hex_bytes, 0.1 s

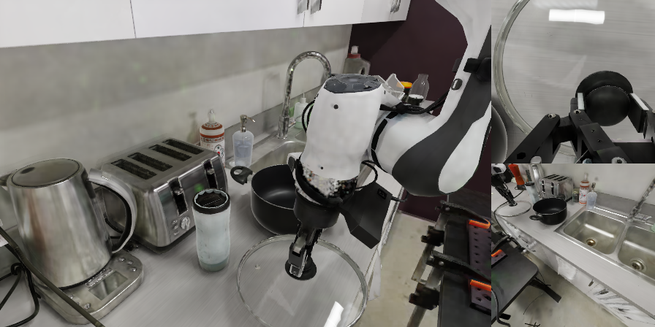R 112 417 410, -8 100 6, -51 1 -86, 45. Camera 703, 1 46 89, 100 -2 0

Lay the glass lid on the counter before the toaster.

80F80B8767FA7F97FDEEC
